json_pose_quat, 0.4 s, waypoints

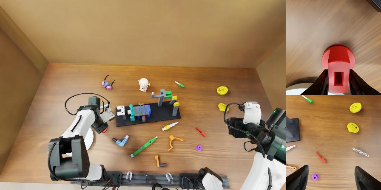R 223 -341 307, 61 -5 -79, -2 -100 5, 61. L 261 290 48, 1 3 -100, -69 -72 -3, 27. Camera 12 40 895, 49 1 -87, 3 -100 0
{"right": {"position": [0.223, -0.341, 0.307], "rotation": [0.029, 0.946, -0.001, 0.324], "gripper": 0.061}, "left": {"position": [0.261, 0.290, 0.048], "rotation": [0.015, -0.927, 0.374, -0.001], "gripper": 0.027}}

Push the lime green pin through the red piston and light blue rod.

{"right": {"position": [0.221, -0.343, 0.307], "rotation": [0.030, 0.945, -0.012, 0.326], "gripper": 0.062}, "left": {"position": [0.259, 0.288, 0.043], "rotation": [0.010, -0.929, 0.370, 0.008], "gripper": 0.041}}
